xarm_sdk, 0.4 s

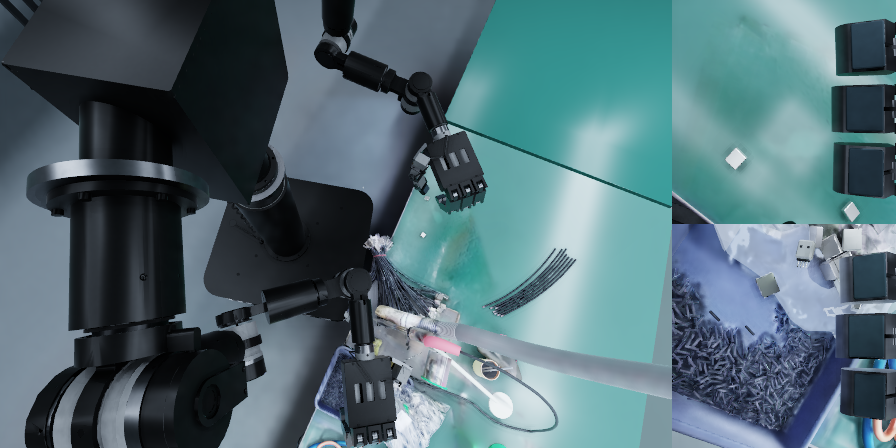R 374 -447 59, -9 3 -100, 38 93 0, 41, tips -111 -64 131, -108 -110 131, -84 -129 132, -61 -148 125. L 453 89 103, 0 12 -99, 93 -38 -5, 31, tips -112 68 129, -100 102 127, -78 123 128, -54 140 120. Base. Camera 253 -316 920, -6 31 -95, 98 19 0
right.set_servo_cartesian([374.5, -447.0, 59.5, -179.9, -5.4, 157.9])
right.set_gripper_position(303)
right.move_thumb(-111.5, -64.4, 131.4)
right.move_index(-107.5, -110.2, 131.3)
right.move_middle(-83.7, -129.4, 131.7)
right.move_ring(-60.7, -148.3, 124.9)
left.set_servo_cartesian([453.1, 88.7, 103.2, -177.1, -6.5, 67.6])
left.set_gripper_position(231)
left.move_thumb(-112.2, 67.6, 129.3)
left.move_index(-100.5, 102.4, 127.3)
left.move_middle(-78.1, 122.8, 127.9)
left.move_ring(-54.5, 140.2, 119.9)
base.move(0.0, 0.0, 0.0)

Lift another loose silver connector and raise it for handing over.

right.set_servo_cartesian([373.9, -451.2, 55.2, -172.9, -1.4, 175.9])
right.set_gripper_position(236)
right.move_thumb(-111.5, -64.6, 131.2)
right.move_index(-102.2, -103.5, 128.9)
right.move_middle(-78.4, -122.2, 129.4)
right.move_ring(-55.8, -141.2, 122.5)
left.set_servo_cartesian([453.1, 88.6, 103.2, -177.1, -6.5, 67.6])
left.set_gripper_position(227)
left.move_thumb(-112.5, 68.2, 128.8)
left.move_index(-100.2, 102.0, 126.9)
left.move_middle(-77.8, 122.4, 127.6)
left.move_ring(-54.2, 139.8, 119.7)
base.move(0.1, 0.1, 0.0)
